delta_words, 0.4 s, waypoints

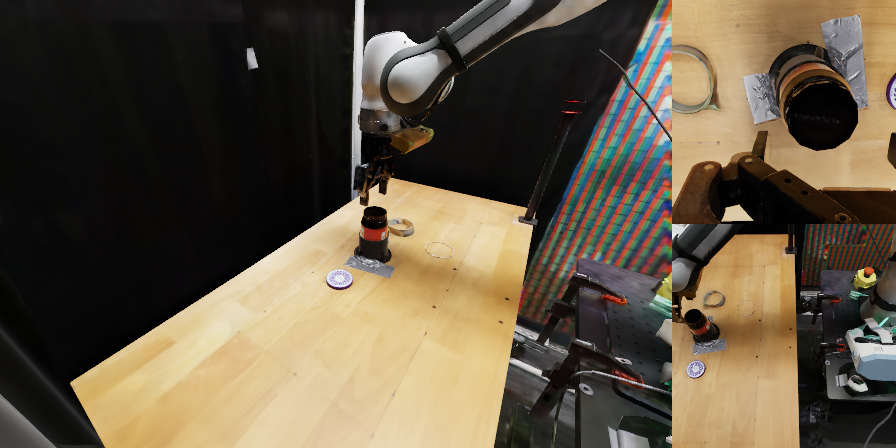R 95 294 634, -1 100 0, -61 0 -79, 88. Camera 460, 0 50 87, 100 0 0

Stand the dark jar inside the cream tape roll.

R right 8 down 75 near 6 cw 2 tipright 1 open 1
